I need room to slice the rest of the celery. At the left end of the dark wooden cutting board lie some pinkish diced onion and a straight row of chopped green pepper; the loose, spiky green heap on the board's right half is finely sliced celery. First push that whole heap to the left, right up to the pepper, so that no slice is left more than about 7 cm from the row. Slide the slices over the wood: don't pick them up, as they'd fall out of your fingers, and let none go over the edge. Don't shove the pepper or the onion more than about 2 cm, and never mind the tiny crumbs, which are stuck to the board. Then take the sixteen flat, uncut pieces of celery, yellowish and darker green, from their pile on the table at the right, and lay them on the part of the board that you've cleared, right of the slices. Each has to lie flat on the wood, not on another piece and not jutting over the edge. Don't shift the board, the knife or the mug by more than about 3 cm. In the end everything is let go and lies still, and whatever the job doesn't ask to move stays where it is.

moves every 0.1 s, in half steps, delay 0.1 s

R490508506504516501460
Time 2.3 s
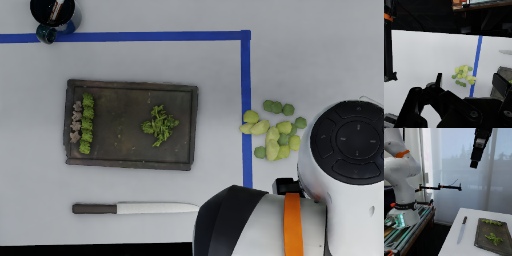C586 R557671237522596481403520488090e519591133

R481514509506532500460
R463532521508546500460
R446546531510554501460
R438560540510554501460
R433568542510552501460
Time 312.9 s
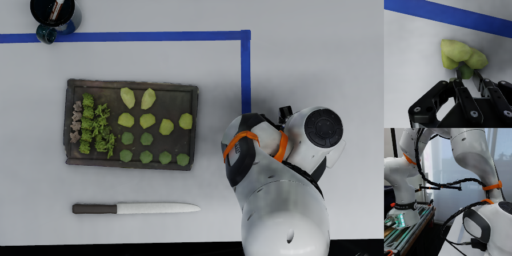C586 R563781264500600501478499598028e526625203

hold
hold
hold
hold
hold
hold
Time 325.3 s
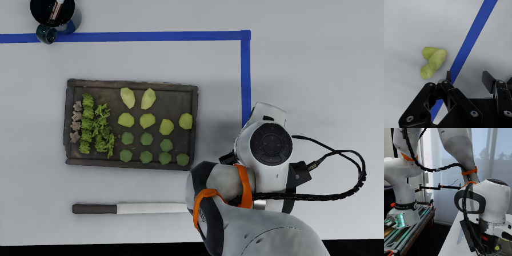C586 R539769254500600497410499457060e529611190

R547500508504484501500
R542500513504484501500
R535500515504484501500
R531500516504484501500
R529500516504486501500
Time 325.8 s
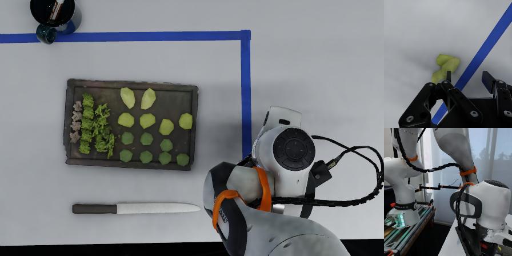C586 R548769252500600498415499448060e534611189

R526502517504488501500
R520502518502490501500
R520502518502486501500
R520504518502482501500
R523504516502480501500
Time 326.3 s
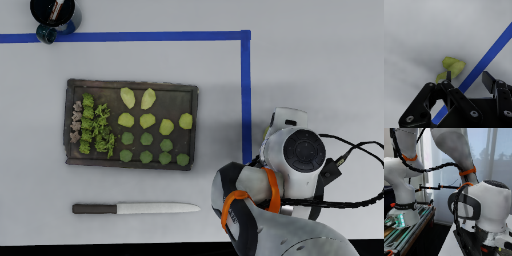C586 R551769252499600498419499442060e536611188

R519504515502486501500
R514506516502490501500
R508506519
R506506518
R506506518
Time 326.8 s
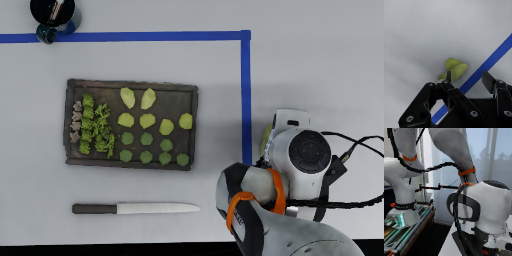C586 R552768252500600498422499438060e537611187

R506506518
R506506516
R505508512
R502510509
R499508504
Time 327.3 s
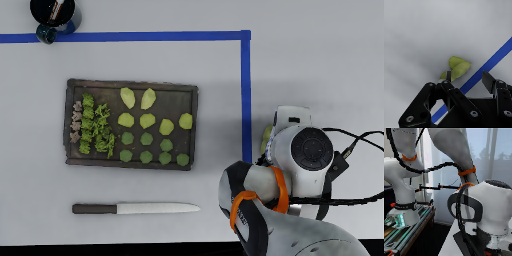C586 R554768254500600499423499436060e538612187

R498506501
hold
hold
hold
hold
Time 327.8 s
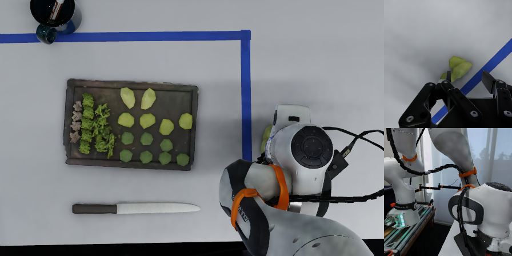C586 R553770254499600499423498436060e539613188

hold
hold
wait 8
R501514498501498498500
R501530496500494500500
R502530494
